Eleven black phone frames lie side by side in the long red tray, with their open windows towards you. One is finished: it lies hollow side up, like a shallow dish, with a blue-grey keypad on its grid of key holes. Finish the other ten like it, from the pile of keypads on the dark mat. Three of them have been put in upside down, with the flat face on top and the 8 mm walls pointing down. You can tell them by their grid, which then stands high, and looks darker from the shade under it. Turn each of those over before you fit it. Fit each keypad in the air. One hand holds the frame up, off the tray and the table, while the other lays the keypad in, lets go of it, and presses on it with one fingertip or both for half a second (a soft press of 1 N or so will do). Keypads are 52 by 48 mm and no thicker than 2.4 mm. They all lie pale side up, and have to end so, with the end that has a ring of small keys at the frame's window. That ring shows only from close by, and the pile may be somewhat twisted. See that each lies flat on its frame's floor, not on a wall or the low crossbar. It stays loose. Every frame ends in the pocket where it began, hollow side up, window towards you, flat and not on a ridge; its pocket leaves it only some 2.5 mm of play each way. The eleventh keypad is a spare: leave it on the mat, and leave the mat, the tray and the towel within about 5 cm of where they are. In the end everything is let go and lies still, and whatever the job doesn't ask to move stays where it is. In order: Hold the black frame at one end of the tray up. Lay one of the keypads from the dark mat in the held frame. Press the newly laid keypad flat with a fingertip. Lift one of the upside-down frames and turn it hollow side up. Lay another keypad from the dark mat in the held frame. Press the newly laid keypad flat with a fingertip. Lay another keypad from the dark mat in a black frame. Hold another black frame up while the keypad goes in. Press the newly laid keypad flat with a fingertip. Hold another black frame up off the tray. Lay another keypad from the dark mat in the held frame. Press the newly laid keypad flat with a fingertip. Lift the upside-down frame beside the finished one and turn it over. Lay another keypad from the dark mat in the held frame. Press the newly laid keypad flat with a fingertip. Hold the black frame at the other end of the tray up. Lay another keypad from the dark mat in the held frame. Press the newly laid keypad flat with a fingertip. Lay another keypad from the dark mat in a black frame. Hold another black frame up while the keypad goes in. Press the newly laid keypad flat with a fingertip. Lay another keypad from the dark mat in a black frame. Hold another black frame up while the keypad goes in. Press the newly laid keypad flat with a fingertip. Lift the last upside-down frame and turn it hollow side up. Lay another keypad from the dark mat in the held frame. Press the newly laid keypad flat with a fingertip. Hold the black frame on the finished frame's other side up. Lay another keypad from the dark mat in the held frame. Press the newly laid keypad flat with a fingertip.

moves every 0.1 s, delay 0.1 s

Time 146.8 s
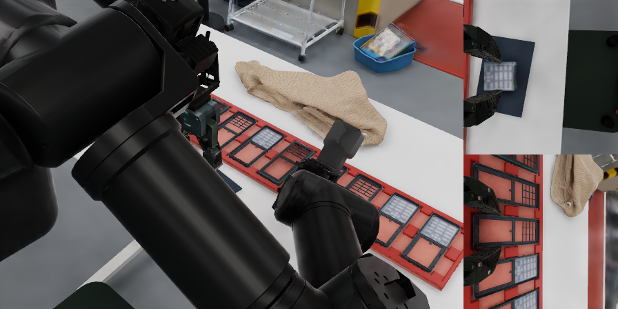C541 R555684431546571554576500435054e521603317 L482680447500600500420500561046e415576487

R500493500500500500487 L502485503500507499500
R501487500500501500487 L501486505501511500500
R499483501499499500490 L503487507501511500500
R497482503498496500490 L503488506501511499500
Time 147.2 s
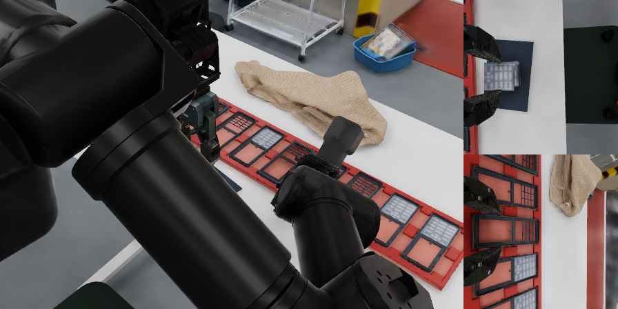C541 R554681430546572553576500435054e522601317 L482674448500600500429500570047e416572487

R491483507495490500490 L502490505500512499500
R486486510492486501490 L502490505500512500500
R483488512492484502490 L502491507501512500500
R483489512492484501490 L503492506501512499500
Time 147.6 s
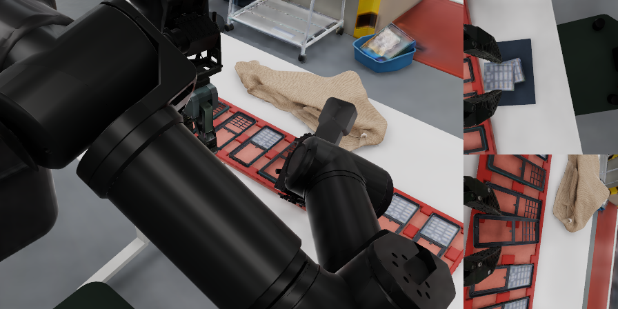C541 R547676433534578552587495450054e526598320 L482671449500600500442500582047e417568488

R483490511493483501490 L502494505500512499500
R481490513494482502490 L502494505500512500500
R483492511494482502490 L502495506501511500500
R483493511495482502490 L502496506501511500500e504500498
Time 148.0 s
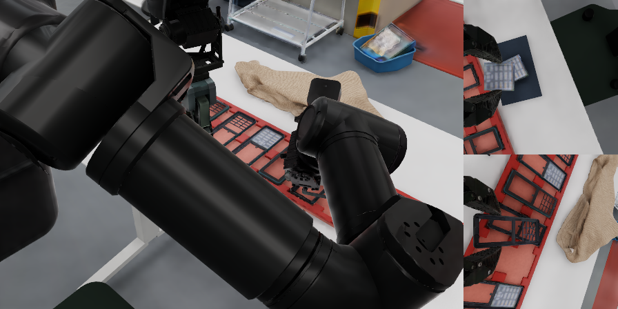C541 R539674436518584550597494475054e530595327 L482669451501600500457500590047e419566487

R484494511495482501490 L501497505500512500500e503502498
R483495511496482502490 L502498503500512500500
R482496511497482502490 L502499502500512499500
R483497509498482502490 L503499504500512499500
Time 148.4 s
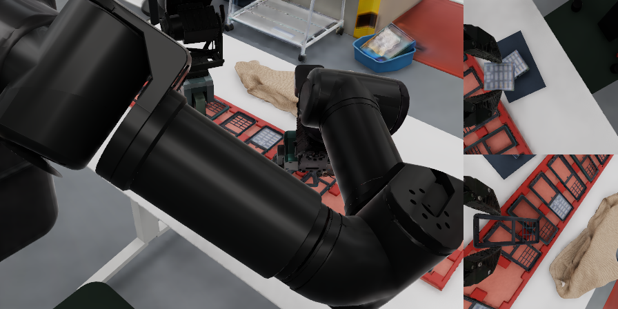C541 R531672440502588548600497502054e534593334 L482668453500600500474500597047e421565486

R481498510499481503490 L503498505500512500500
R482499509499481502490 L503498504500512500500
R482499510499482502490 L503498504500511499500
R481499510500482503490 L502498505500511499500
